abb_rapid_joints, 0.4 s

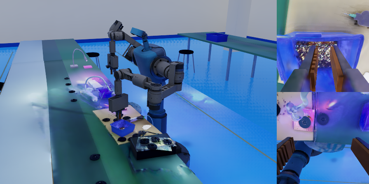R joints 55 73 -98 -53 -95 -100, 315 -160 266, 1 1 -100, 7 -100 -1, 64. L joints -19 55 -106 -92 91 -6, 396 251 86, 0 0 -100, -91 -42 0, 13. Base. Head 0 66. Camera 825 1732 827, -33 -88 -34, -93 36 0
T_ROB_R: MoveAbsJ [54.6,73.2,-98.4,-53.3,-94.7,-100.5], vmax, fine, tool0;
T_ROB_R: g_MoveTo 63.9;
T_ROB_L: MoveAbsJ [-19.1,55.3,-105.8,-91.8,90.9,-5.7], vmax, fine, tool0;
T_ROB_L: g_MoveTo 12.6;
Set_base [0.0,0.0,0.0];
Set_head [0.0,66.0];

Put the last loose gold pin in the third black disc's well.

T_ROB_R: g_MoveTo 62.5;
T_ROB_L: MoveAbsJ [-19.3,47.7,-109.5,-92.0,91.1,-3.9], vmax, fine, tool0;
T_ROB_L: g_MoveTo 12.7;
Set_head [0.0,65.9];
